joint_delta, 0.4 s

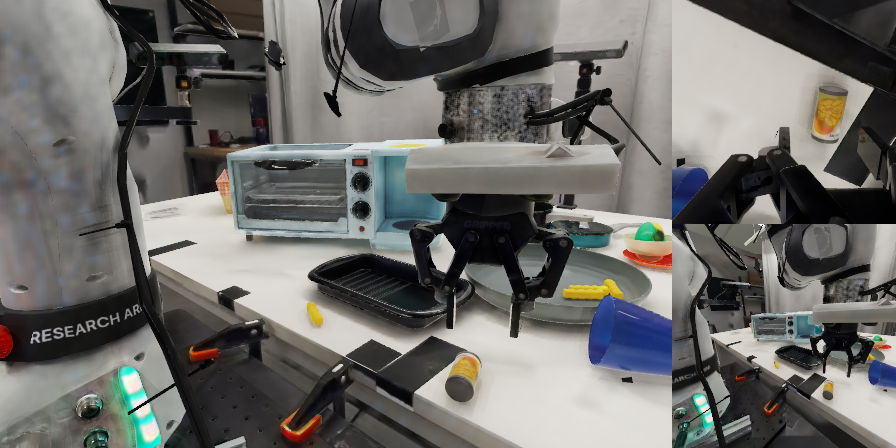R joints -27 -7 -13 -163 -2 157 -64, 282 -225 79, 0 0 -100, -44 90 0, 54. Camera -76 -405 286, 66 70 -26, 72 -69 -4

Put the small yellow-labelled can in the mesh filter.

R496474509477480497536501
